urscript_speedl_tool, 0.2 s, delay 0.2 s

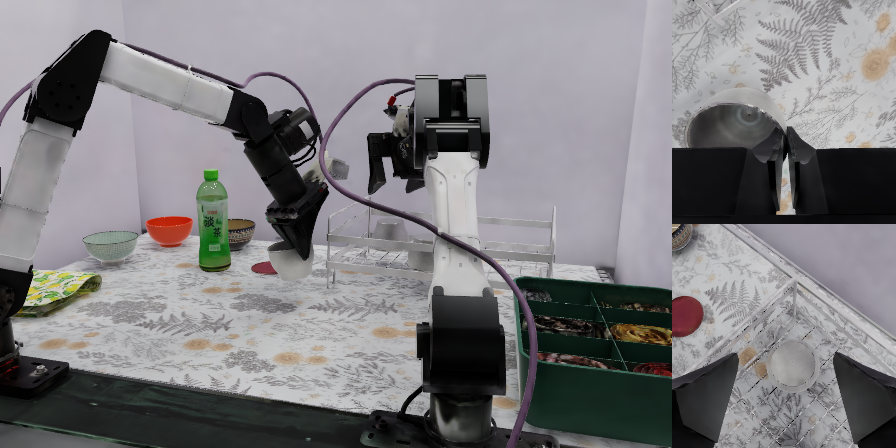R 112 195 1172, -40 46 79, 90 5 43, 86. L -51 265 930, 47 85 23, 63 -15 -76, 3. Camera 374, 0 23 97, 100 0 0

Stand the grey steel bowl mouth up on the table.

speedl(in_tool([-0.012, 0.008, 0.013, -0.12, -0.07, -0.14]), a=5) # right
rq_move(0) # right
speedl(in_tool([-0.004, 0.003, 0.014, 0.21, -0.07, 0.19]), a=5) # left
rq_move(255) # left
